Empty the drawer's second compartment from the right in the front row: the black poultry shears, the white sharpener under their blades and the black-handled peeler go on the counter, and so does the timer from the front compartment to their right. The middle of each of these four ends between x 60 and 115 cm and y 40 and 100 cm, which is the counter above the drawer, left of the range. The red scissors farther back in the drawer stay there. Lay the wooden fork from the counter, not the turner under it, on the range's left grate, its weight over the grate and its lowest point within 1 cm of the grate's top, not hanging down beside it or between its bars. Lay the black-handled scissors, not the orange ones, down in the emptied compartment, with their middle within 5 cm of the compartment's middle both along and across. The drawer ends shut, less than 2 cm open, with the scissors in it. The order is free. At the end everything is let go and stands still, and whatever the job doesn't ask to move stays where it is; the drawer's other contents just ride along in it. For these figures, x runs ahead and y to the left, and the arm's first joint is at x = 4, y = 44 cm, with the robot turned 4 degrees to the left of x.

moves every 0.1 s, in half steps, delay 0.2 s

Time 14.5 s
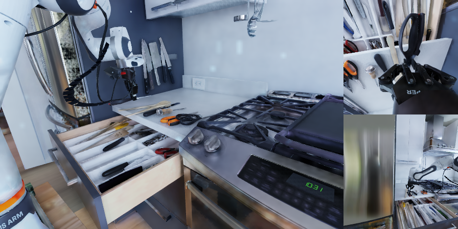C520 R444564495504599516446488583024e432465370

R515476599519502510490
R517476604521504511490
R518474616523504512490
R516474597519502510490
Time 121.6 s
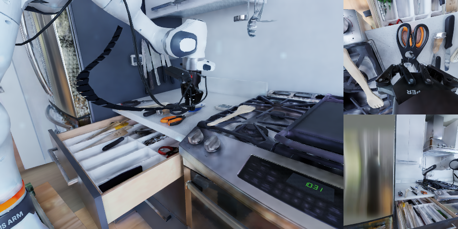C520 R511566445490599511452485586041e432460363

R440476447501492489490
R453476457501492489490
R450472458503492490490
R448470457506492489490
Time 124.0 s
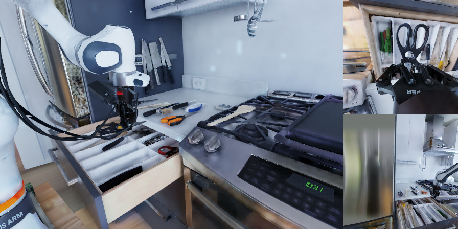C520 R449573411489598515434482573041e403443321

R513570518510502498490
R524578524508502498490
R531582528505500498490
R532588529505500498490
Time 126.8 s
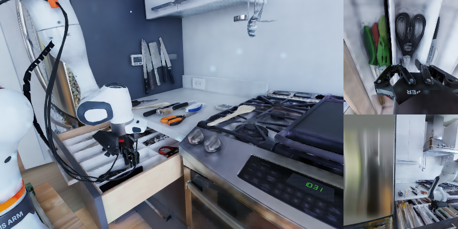C520 R449616412500600508434493575050e411456367

R497498496
R499496497
R499496497
R499496497
R499496497
R499480497
R499462497
R495446497
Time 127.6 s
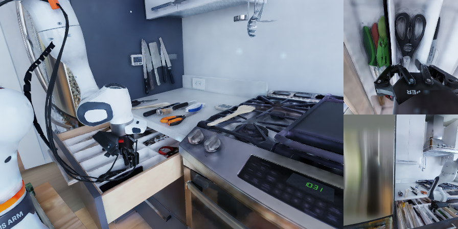C520 R450616412500600508433494574050e410456367

R484436496
R470404493500500504500
R462376491496500503500
R454350489495502502500e544434268
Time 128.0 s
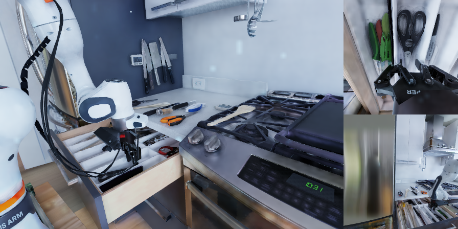C520 R452609414504600507433498574050e410452359

R445328484493502501500e546444239
R453352482496504500500e542458273
R468380479e531472315
R485416476
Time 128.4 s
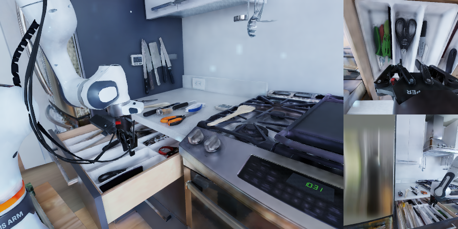C520 R447596415504600503432500573050e412447344

R492456477
R492484480
R495496484
R497498489
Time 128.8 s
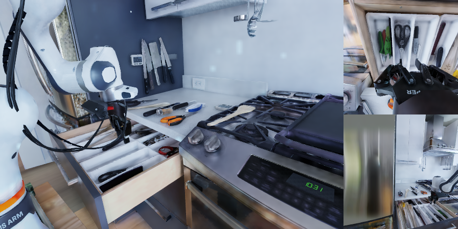C520 R446586413504600505434499575050e414444328

R498496495
R498496499
R500496500
hold
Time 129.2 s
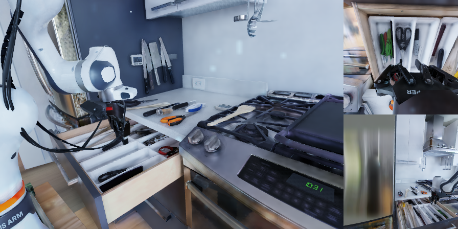C520 R445586412504600503434500575050e414444326

hold
hold
hold
hold
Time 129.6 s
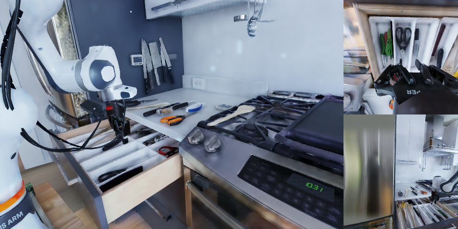C520 R445585412504600504434500575050e414444326

R470498505500500500487
R441494509500500500487
R415490511500500500490
R426490511
R422490511500500500486
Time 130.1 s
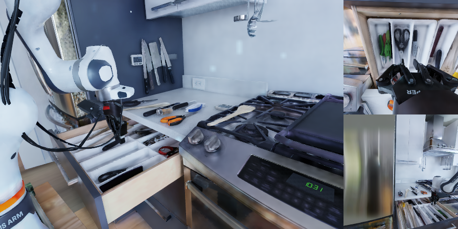C520 R438585413505600503433501575037e413444325

R417490510500500500486
R408490512500500500489
R423492509
R419492507502500501486
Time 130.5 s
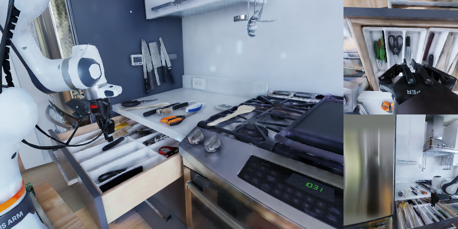C520 R427583415505600503433501574023e412444323

R416492505502500501486
R405492504502500501489
R421494503
R417496499499502502492
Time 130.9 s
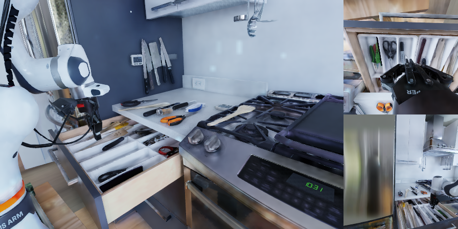C520 R415582416506600504433501574008e411444321

R413496497499502502492
R400496497499502502494
R416498496
R412500492
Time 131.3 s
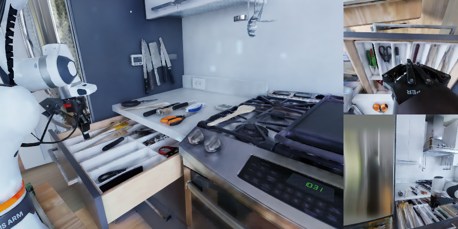C520 R406581416508600505433502574000e410444321

R409500488499502506500
R398500484499502506500
R413500485499502506500
R411502480497502505500
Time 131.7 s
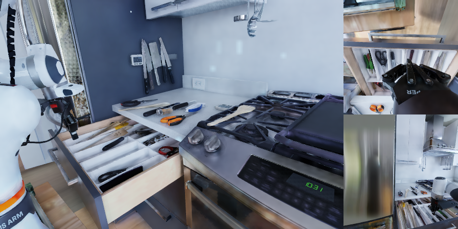C520 R393581415508600506432501574000e408443321

R408504478497504505500
R399504473498504504500
R415504477
R413512476
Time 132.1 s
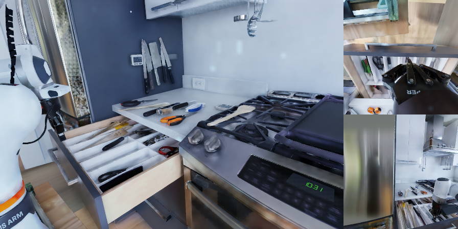C520 R383581413508599506433501574000e407443321

R411518475497502505500
R399524473497502505500
R416524480495502504500
R430552487495502504500
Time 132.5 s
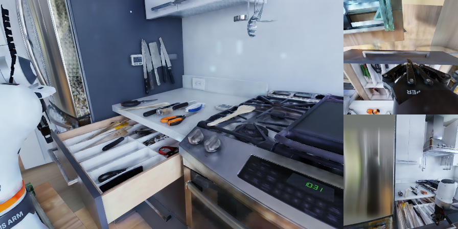C520 R372581409509599507432501574000e405443321

R445576498496504507500
R453580502496504507500
R466598505495502504500
R476606507
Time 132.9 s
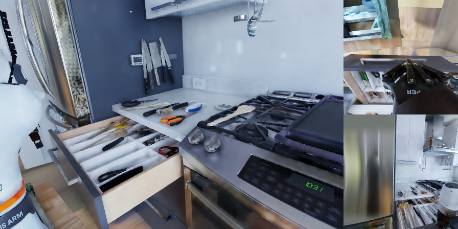C520 R365588406508599506433500574000e401443329

R483598511
R495590522
R505580534
R513558543
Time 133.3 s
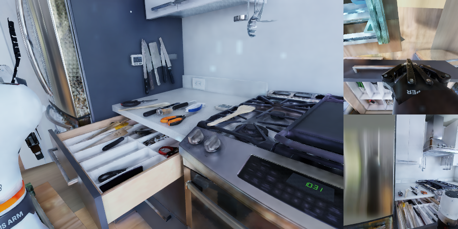C520 R365600406508600506433501574000e396445340

R519540549502502501500
R521526550
R522518548504500500500
R524516549505500498500
